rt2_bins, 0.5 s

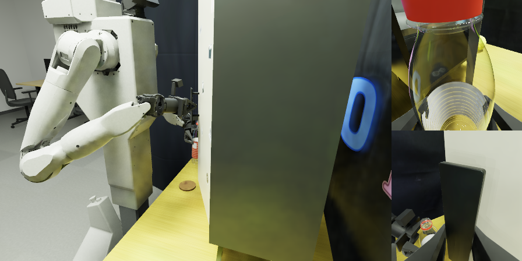R 347 2 515, 51 84 -17, 86 -52 1, 28. L 330 132 301, 62 -76 -20, -78 -63 -1, 61. Camera 699 -896 758, -33 88 -34, 94 35 0

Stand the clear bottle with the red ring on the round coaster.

0 178 152 128 128 127 84 207 103 143 79 129 126 124 94
